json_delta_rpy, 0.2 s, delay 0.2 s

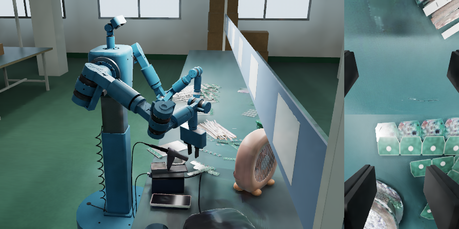R 467 -212 76, 3 15 -99, 80 -60 -7, 38. L 453 413 78, -4 1 -100, 0 -100 -1, 72. Camera 522 -1774 862, -10 93 -34, 99 11 0

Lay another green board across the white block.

{"right": {"position": {"x": 5.1, "y": -8.3, "z": -4.5}, "rotation": {"roll": -0.5, "pitch": 0.5, "yaw": -3.4}}}
